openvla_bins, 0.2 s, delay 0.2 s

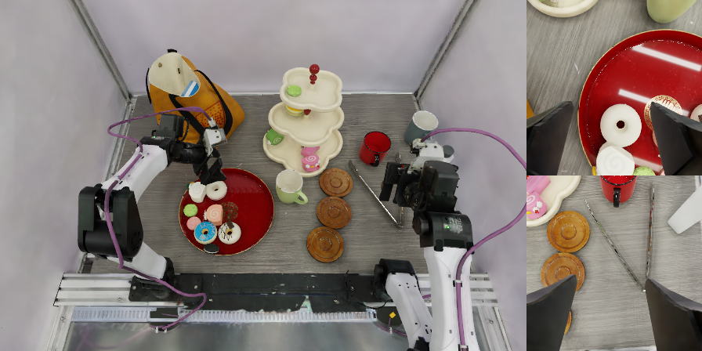R 347 25 818, 9 -42 90, 100 7 -6, 71. L -130 -32 971, 79 7 61, 31 81 -49, 81. Camera 961, -2 -50 -87

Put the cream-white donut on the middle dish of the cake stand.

128 128 128 128 128 128 213 128 137 136 119 128 121 239
